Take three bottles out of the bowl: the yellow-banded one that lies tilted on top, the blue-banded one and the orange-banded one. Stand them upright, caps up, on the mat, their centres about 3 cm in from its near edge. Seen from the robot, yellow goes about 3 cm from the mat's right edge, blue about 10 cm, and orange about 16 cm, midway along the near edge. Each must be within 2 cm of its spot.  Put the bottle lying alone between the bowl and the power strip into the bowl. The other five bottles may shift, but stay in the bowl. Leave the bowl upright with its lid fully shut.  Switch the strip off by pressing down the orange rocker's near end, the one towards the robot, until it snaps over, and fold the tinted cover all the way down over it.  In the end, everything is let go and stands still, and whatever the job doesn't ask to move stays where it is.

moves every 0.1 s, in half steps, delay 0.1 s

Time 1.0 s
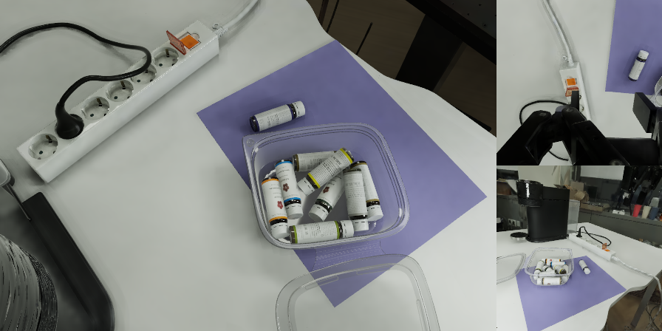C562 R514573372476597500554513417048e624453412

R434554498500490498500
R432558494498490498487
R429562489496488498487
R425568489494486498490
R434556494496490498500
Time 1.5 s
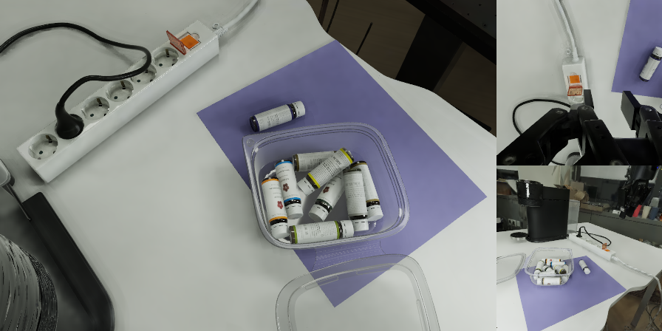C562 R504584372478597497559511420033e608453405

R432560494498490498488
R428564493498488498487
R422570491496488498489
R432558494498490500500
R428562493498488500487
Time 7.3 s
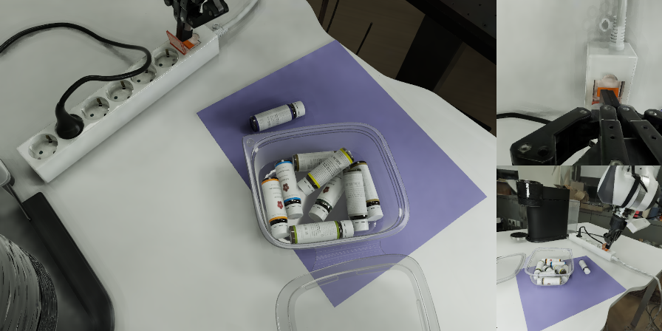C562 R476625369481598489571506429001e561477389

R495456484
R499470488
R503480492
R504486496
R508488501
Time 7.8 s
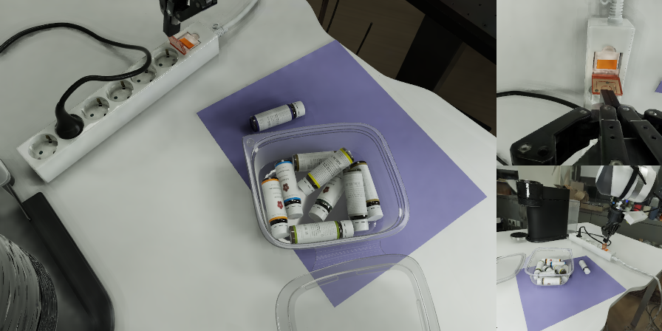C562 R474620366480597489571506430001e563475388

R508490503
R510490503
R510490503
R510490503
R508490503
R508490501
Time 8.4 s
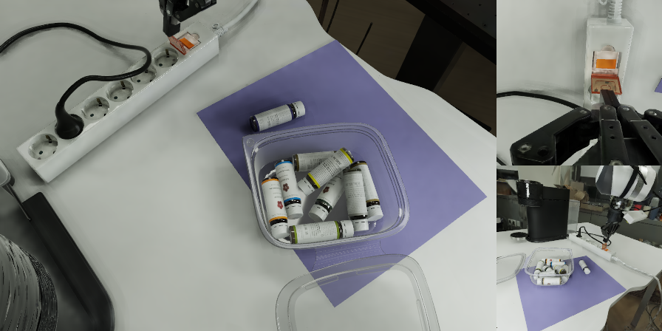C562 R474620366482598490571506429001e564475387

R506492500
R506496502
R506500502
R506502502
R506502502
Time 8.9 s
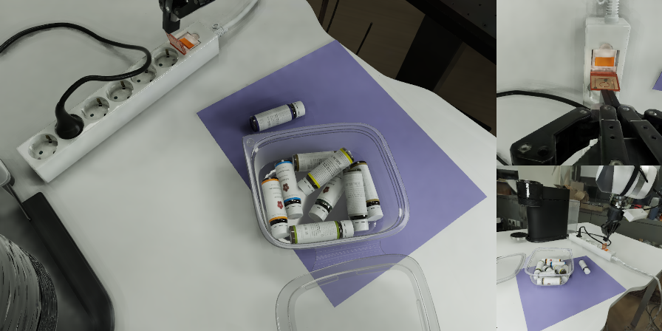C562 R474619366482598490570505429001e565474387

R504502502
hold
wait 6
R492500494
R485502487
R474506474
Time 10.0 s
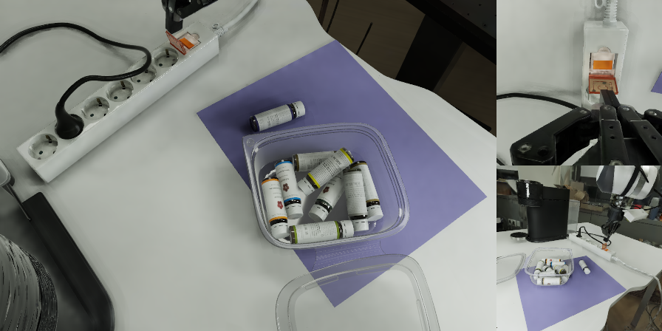C562 R475619366483598490570505429001e565474387

R462508464
R462522468
R467538476
R480548493
R490548503
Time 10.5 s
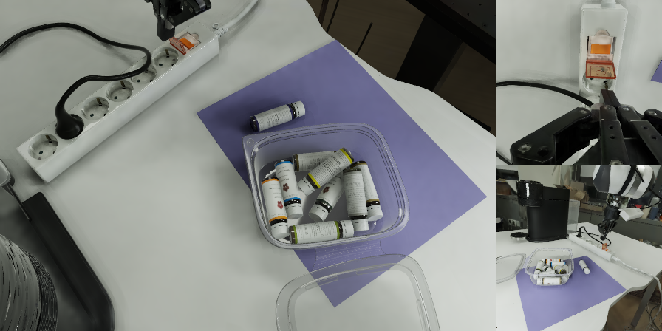C562 R473620363482598490571506429001e564475386

R499538514
R505528520
R510522525
R520522529
R530526534
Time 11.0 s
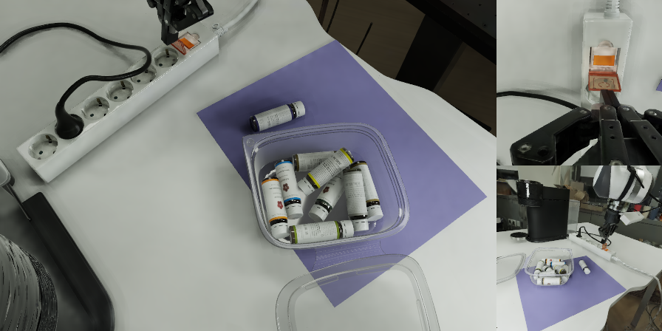C562 R474622365481598490569506428001e562477387

R534530536
R530534530
R519530517
R508522506
R500522500
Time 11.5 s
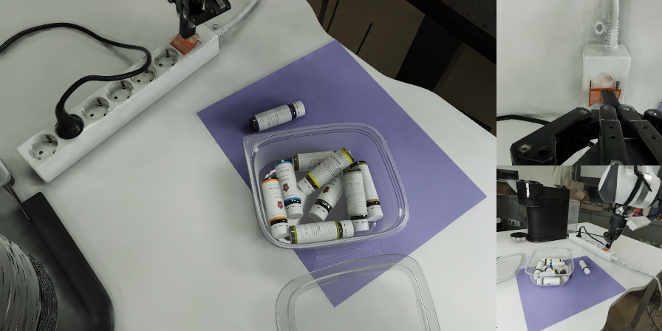C562 R479626370483598491569506428001e562476389

R496526498
R492528497
R492532497
R490534499
R490534497
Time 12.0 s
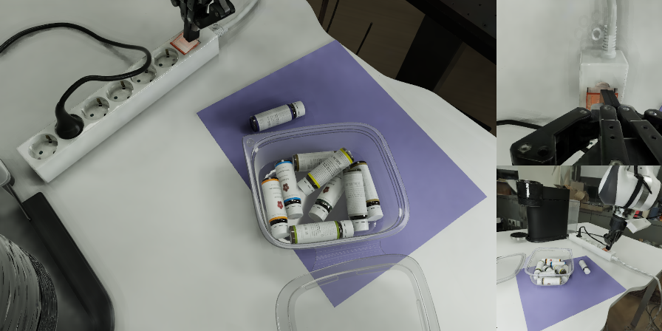C562 R480628371483598491569506428001e561477389

R488528497
R486524497
R486518497
R486520497
R486520497
R486520497
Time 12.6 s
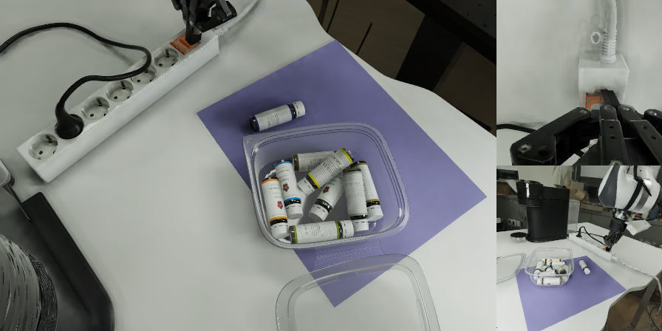C562 R480629371483598491570506428001e560478389

R486520497
R488520497
R488520495
R488520495
R488520495
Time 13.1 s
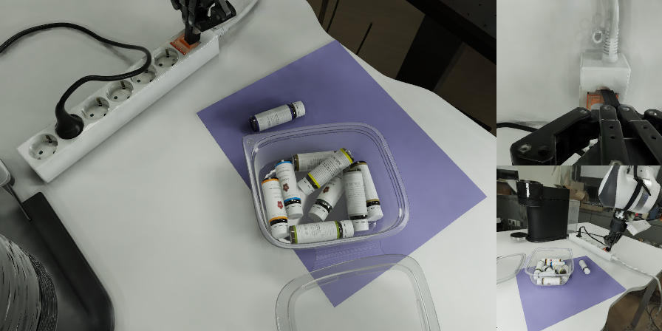C562 R480629371482598490570506429001e561478389

R488504495500502498499
R490488497502502496499
R492448495507506486499
R498408494511510479499
R516388471516514473499
R535382450518516471499
R556412433520516471514
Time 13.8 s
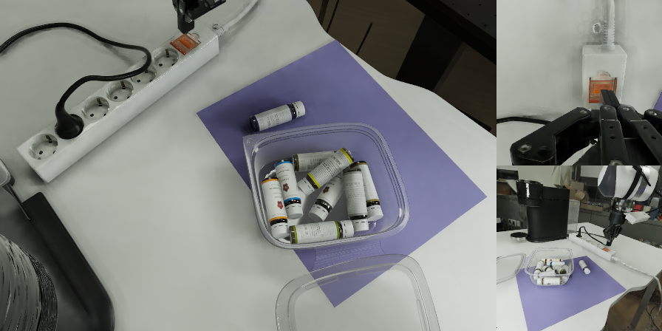C562 R480618368493600497568502427001e566474385

R567446428520514473508
R567474430519514477506
R547488457515512483500
R543492459515512485507
R543490457517512483506
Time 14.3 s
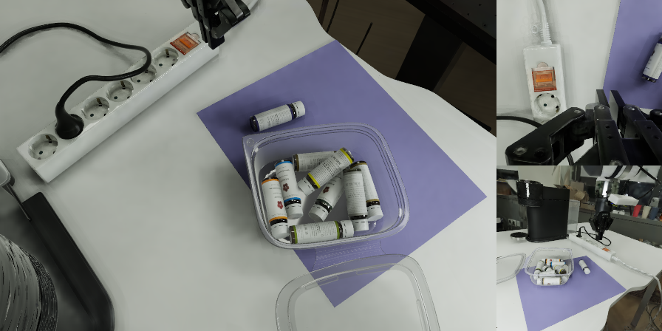C562 R491612354506600503564499423011e573471379

R548490445519512481500
R535492454517510485500
R537494446517510485505
R542496445517510483505
R548496437519512481500
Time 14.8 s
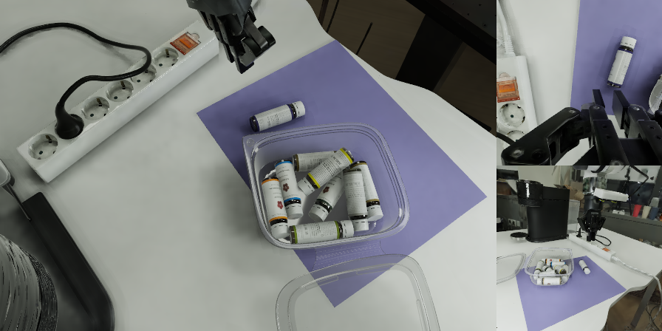C562 R500611345516598509560497420019e574472375

R535496448517510485500
R536496444517510485506
R540496440519510485506
R546496433519512481505
R536496444517510485500
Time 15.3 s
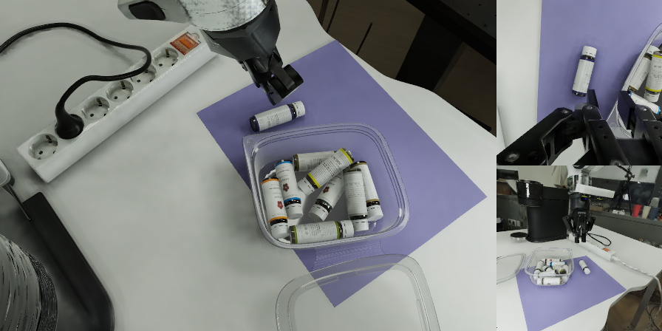C562 R510611332527595515557497418027e574475370

R538502440517510485505
R542508437517512483505
R546512433519514481505
R540536434519514479500
R532554444517514479500
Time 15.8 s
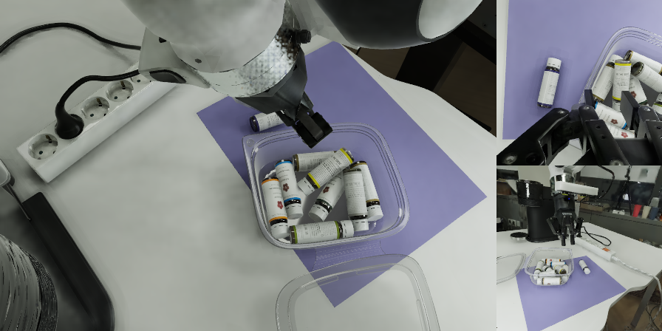C562 R518613322537590522553498416033e572481364

R521564457515514481500
R514562467515512485500
R508540476511510489500
R503530480508508493500
R501520484506508494500
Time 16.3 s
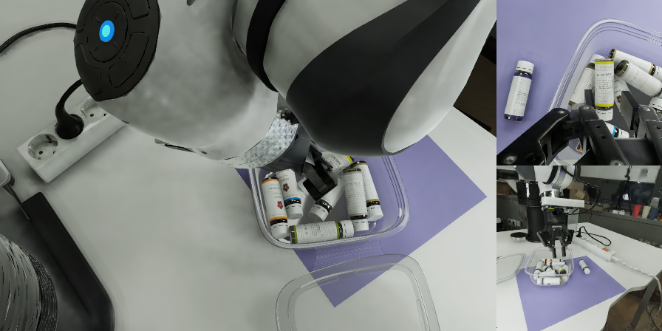C562 R522624317545586525551499414033e567491358

R503518488506508496500
R503516490506508496500
R505516490506508496500
R503514490506508496500
R503514490504508496500
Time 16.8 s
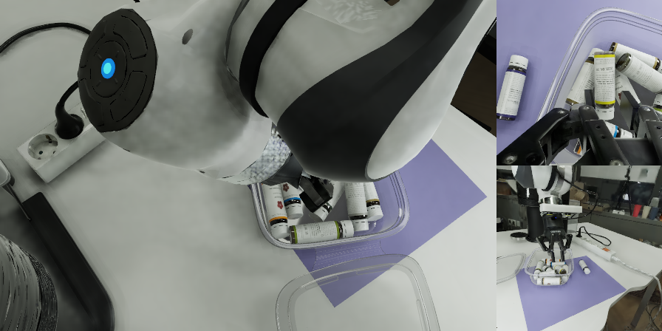C562 R522628316545585526550499414033e565495356

R503514490504508498500
R503510490504508498500
R503506490504506498500
R501500490504506498500
R501498490504506498500
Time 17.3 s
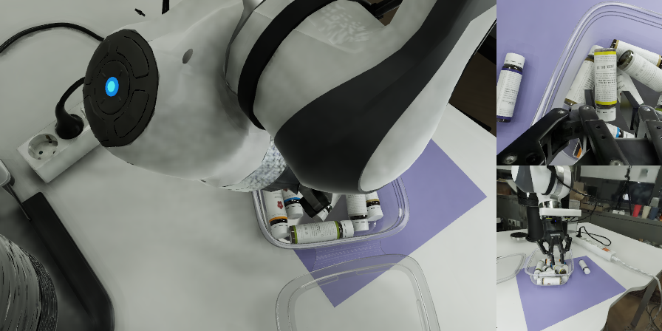C562 R522630316546585526550499414033e565497355

R501496492504508498500
R500496494504508498500
R502496494504506498500
R502496496
hold
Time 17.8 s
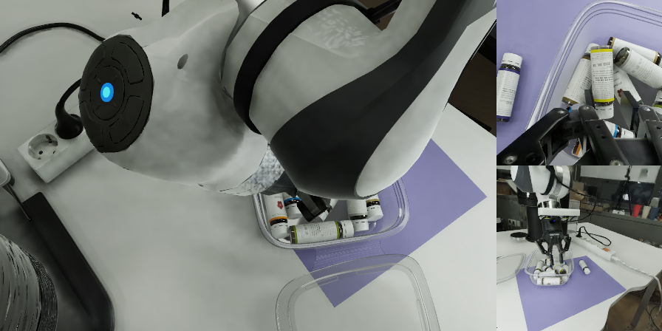C562 R522630315547584526548501412033e564498355

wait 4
R502500504
R502500506498498500500
R502500506
R502500506
R504500506
R504500504
R504500504
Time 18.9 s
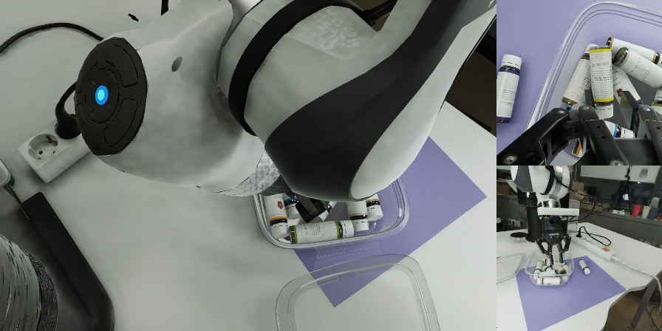C562 R522630315547584526547501412033e564499355

R504500504
R504498504
R502498504
hold
R498496502
R498496500
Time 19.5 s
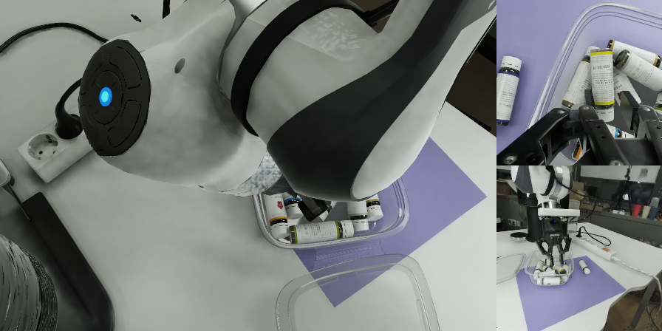C562 R522631316548584526548500412033e564498355

R498496500
R500496500
hold
hold
hold
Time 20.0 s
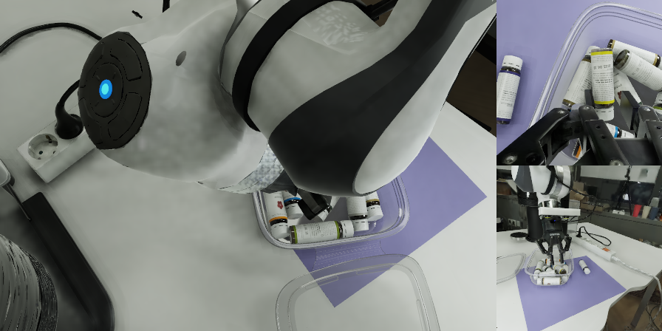C562 R522630316547584526548500412033e564498355

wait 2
R500506500
R500512500
R500518502
R500522502
R500524502
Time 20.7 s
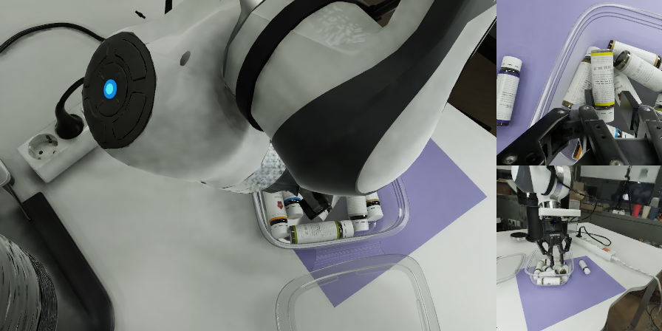C562 R523631316547584526548500412033e564498355

R500528500
R498530500
R498532500
R496528498
R496522498
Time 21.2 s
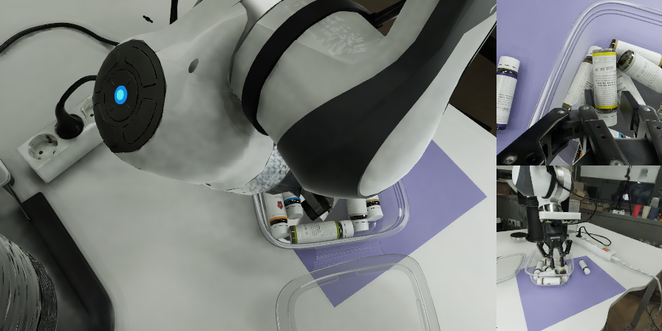C562 R523633317547584526548500412033e564498355

R494518498
R494516498
R494516498
R494516498
R494516498
R494514498
R494512500
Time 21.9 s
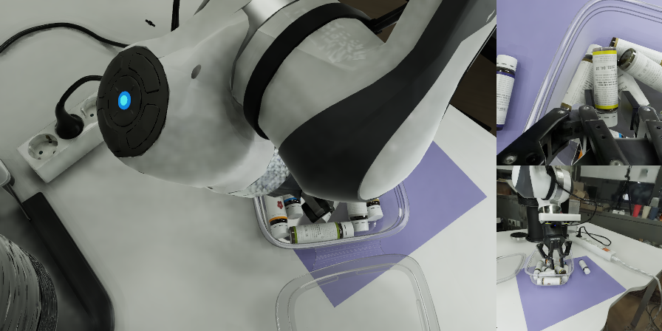C562 R523634316547585526548500412033e564499355

R494510502
R496506504
R500504504
R500502504
R502502504
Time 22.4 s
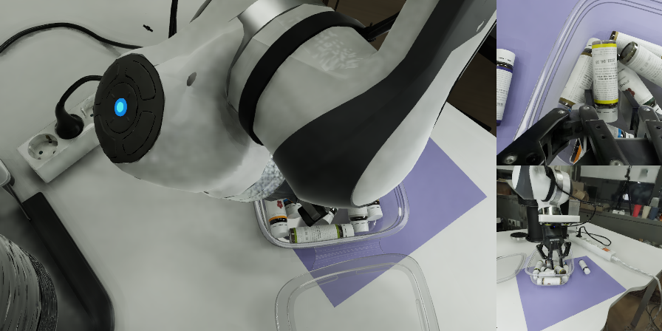C562 R522635316547585525548500412032e563501355

R502502504
R502500500502500498468
R502500496502500498468
R502500496502500498471
R502496494502500500477
R502496494502500500478
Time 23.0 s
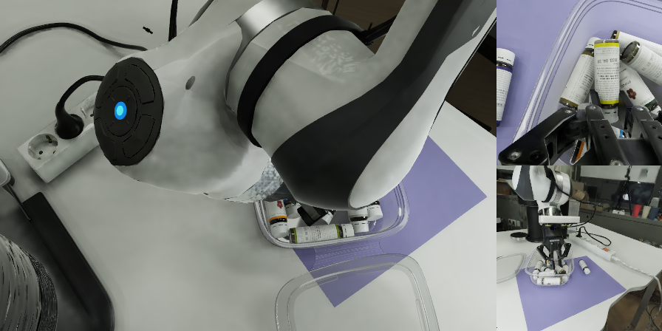C562 R522636316547584526548500412022e563500355

R502496494502500500478
R502486494
R502474494
R502438494500498500490
R504402496498496502490
R506388502484490505490
R509382509471482508490
R517392523461476510490
R524404532455474511490
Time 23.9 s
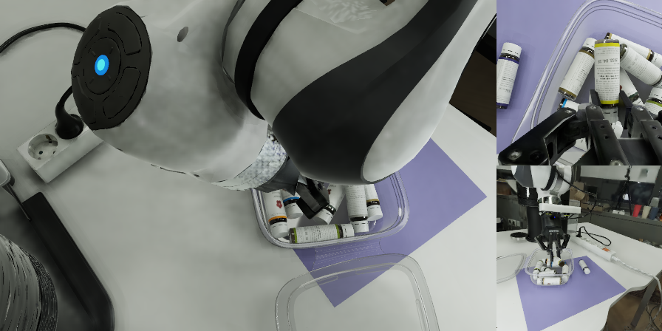C562 R519625313543588520555492417022e566492359

R532418540453474511490
R537428544451474513490
R541438553451474513490
R542446559451474515490
R542452565451474515490
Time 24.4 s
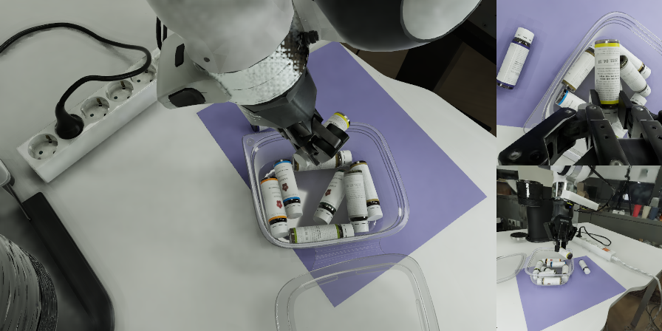C562 R520617318535594499569473432022e571477371

R542458569451474515490
R540460569451474515490
R538460569451472517490
R536460568453472517490
R534460566453472519490
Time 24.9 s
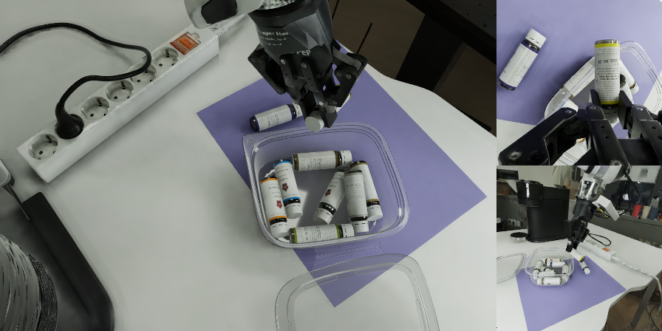C562 R523615328531591474580460455022e575468383

R534462564453472519490
R532464564453474519490
R532468562455474519490
R532470560453472519490
R534470556453472517490
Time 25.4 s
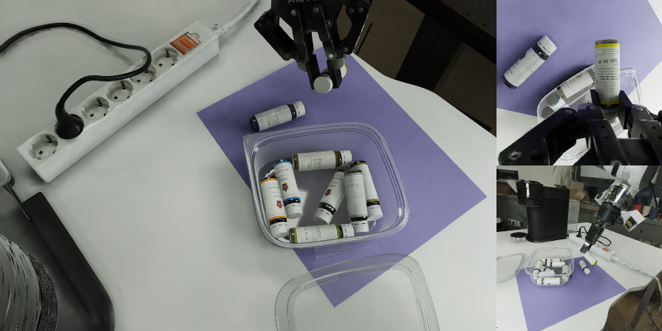C562 R525613339529583453589459482022e576465392

R533472552451472517490
R531476550451472515490
R529482550451472515490
R525490550451472515490
R523500548449474515490
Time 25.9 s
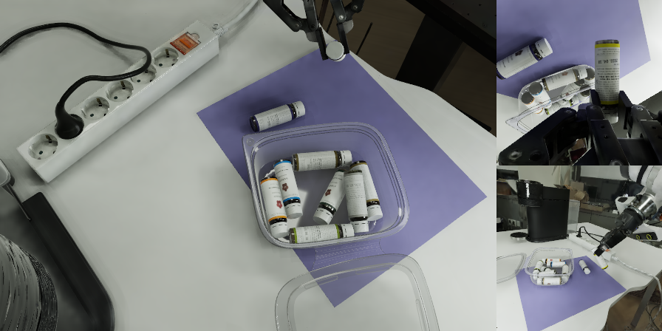C562 R529612350532569435593466510022e572466400

R519506545449474513490
R513510543449474513490
R511512543449472513490
R513514545449470513490
R515516549449468513490
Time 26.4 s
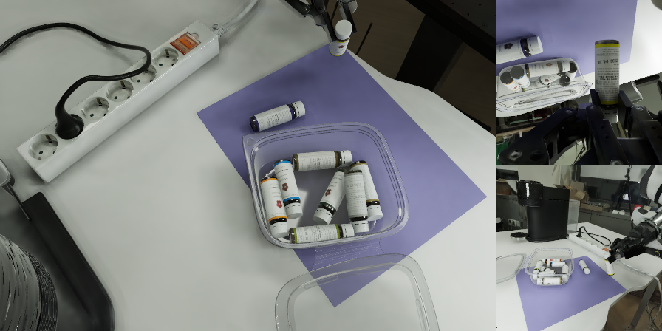C562 R532615358538550422593481532022e562474410

R513516549451468513490
R510510537463476510490e456560565
R508512531472480506490e466554564
R509508523476482504490
R509504519478484505490
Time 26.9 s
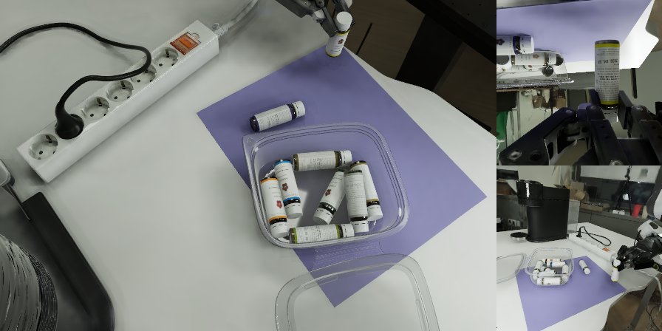C562 R533619364544536418589494545022e553485419

R509502515482486505490
R509502509488488503490
R510502507492490501490
R508504506496492502490e503520546
R510506505498492502490e507518551
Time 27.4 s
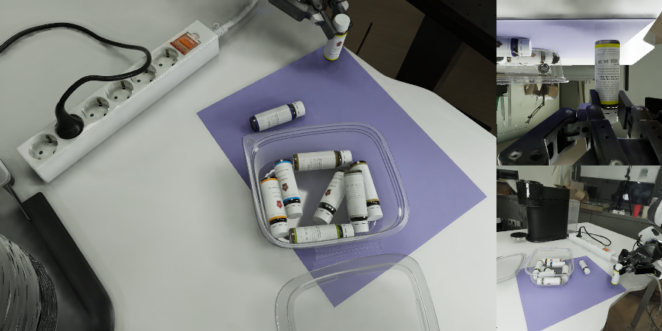C562 R533622366547530417587500549022e550492427

R508504505498494500490
R505500508
R505500508504496496490
R506498504506494496490
R508494503506494498490e508494506
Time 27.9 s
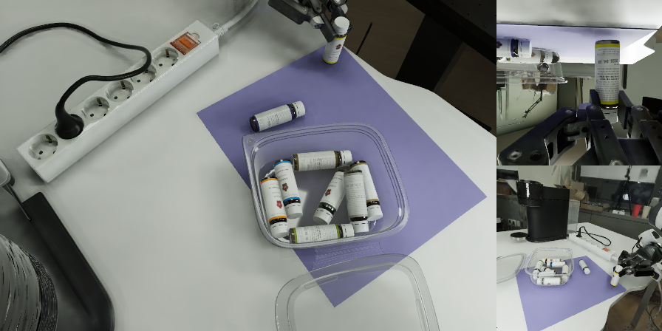C562 R533624366547528416587503550022e551495433

R508494503506494498490e508492506
R508494505504496498490
R508494506
R506496506
R506496504
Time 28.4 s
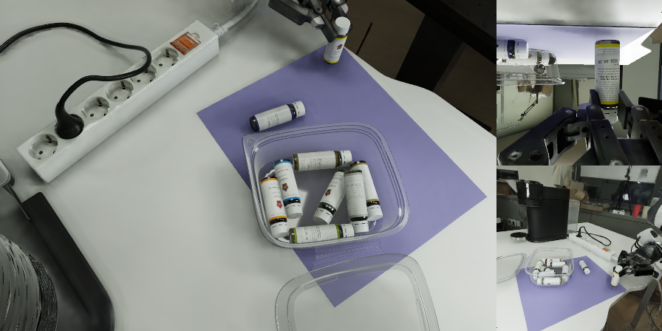C562 R534623367549529418586501552022e551495434

R506496500
R506496498
R506496498
R504496500
R502496502
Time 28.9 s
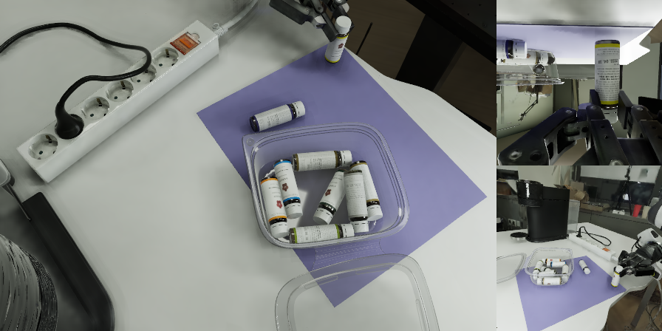C562 R534623366550529418585501552022e551495435

hold
hold
hold
hold
hold
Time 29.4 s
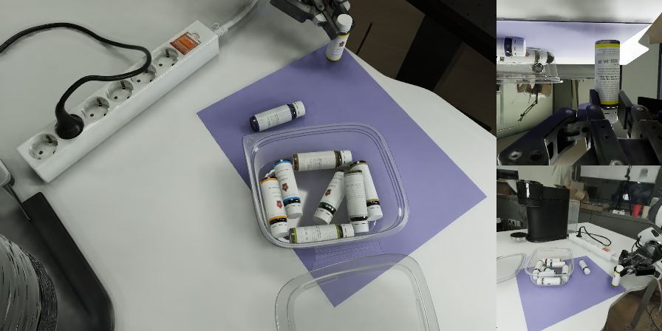C562 R534623367550529418585501552022e551494434

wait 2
R500508500
R500514500
R500518498
R500522498e501532544
R500522498e505536552
R498516496
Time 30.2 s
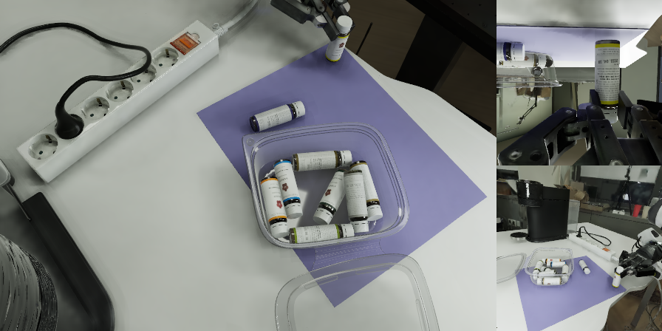C562 R535624367550531419585501553022e552494435

R496512496
R496510494e500528530
R497510492498500498514e499524522
R497508490498500498511
R497508492498500498511
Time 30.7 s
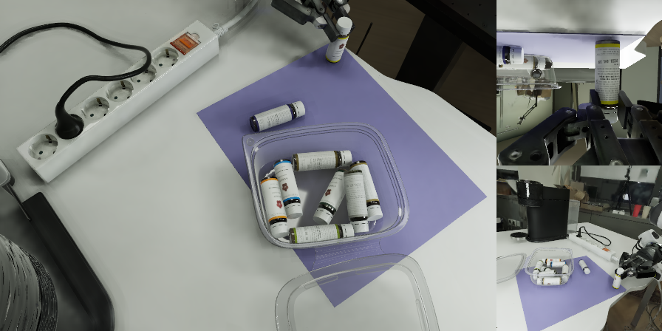C562 R535625367549530419585501552028e553497441

R496508496
R494506500
R492504501
R494502502
R496502502
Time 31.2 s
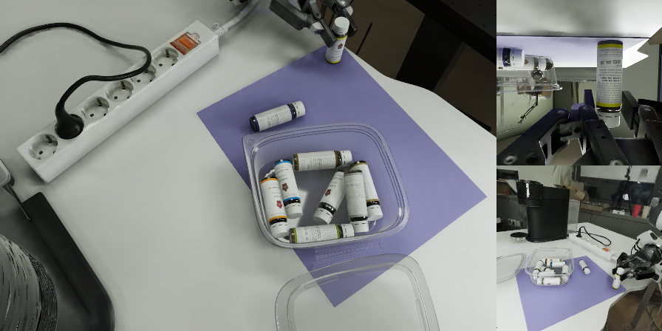C562 R535626366549530418585500552033e553499442

hold
hold
hold
R500500502500500500510
R500498500500500500510
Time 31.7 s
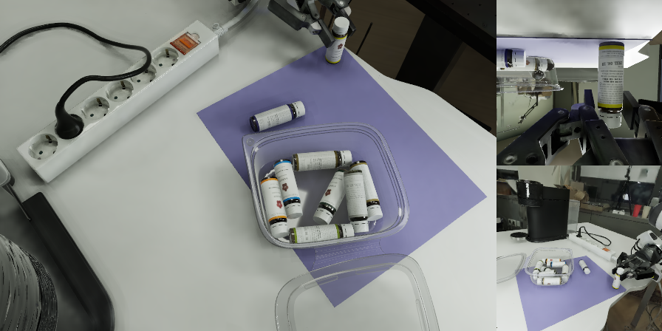C562 R534626367549530418585501552035e553499443

R500498500500500500510
Re514514535
R498482504e523504542
R496466506
R492440505504504502500
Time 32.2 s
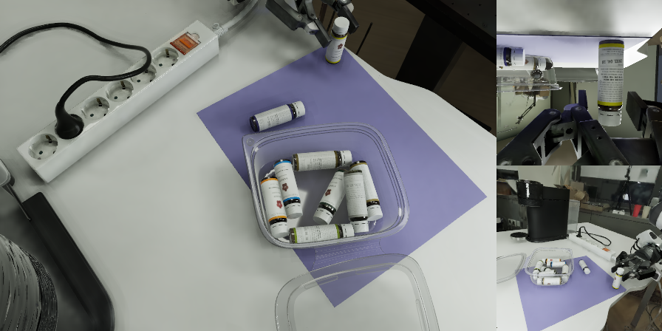C562 R534624367550529418585501553044e555498445

R496422502510504505500
R503418482523504512500e566390478
R512420467537506518500e577360451
R517432453547510525500
R525446450552510525500
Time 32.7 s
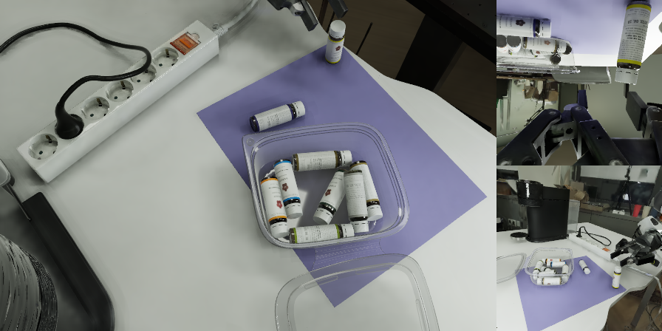C562 R527613362543539419588505548044e562489446

R529464450554512526500
R527476454558512526500
R523492455558514528500
R517502457560514528500e569400358
R511508457560514528495
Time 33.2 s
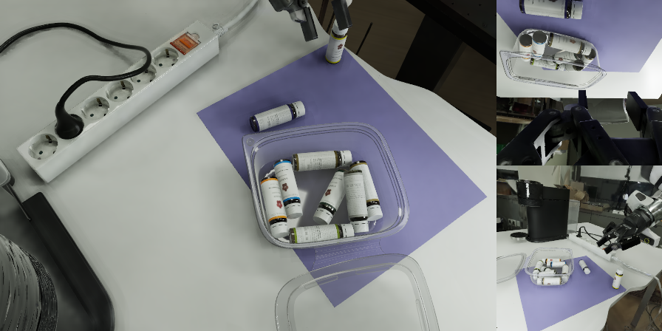C562 R525607348528566430590507543044e571472430

R507510458558516528495
R503512460556516528495
R499512460556516530500
R497508460554516530500
R492506461556516532500
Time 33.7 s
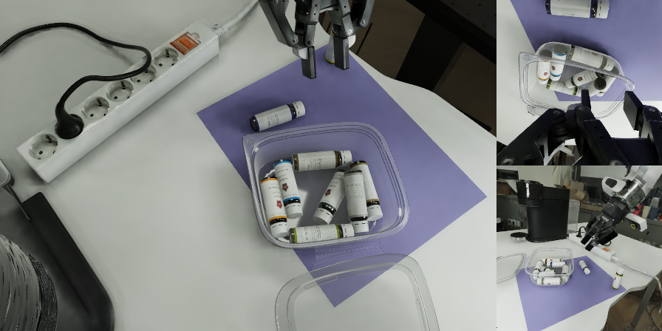C562 R523608336512585449592510538039e575465413

R488504469554514532500
R489496485540512527500
R483488485535512524500
R480484493525512522500
R477484488527512522495
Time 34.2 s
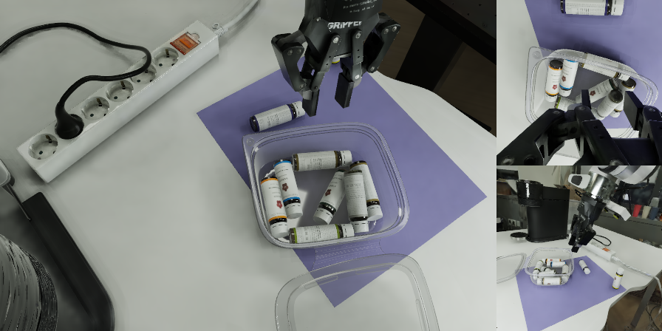C562 R522611327496597475592513536039e579463392

R483484485523512519495
R484484473525512522500
R488480475519510517500
R486488467525512522500
R482496463533514524500
